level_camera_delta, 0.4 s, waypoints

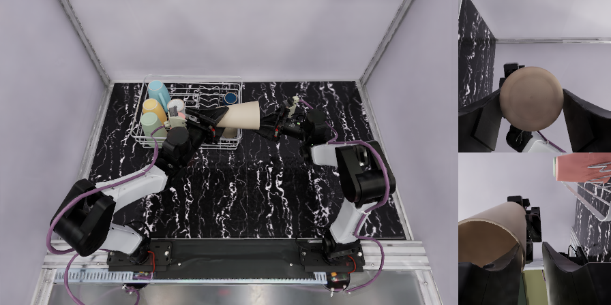R 77 741 536, -92 -2 38, -4 100 -6, 25. L -25 692 531, 46 2 89, 2 -100 1, 67. Camera 952, -1 86 50, 100 1 0

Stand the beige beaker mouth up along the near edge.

R495484503506502501475 L500496501500501498466
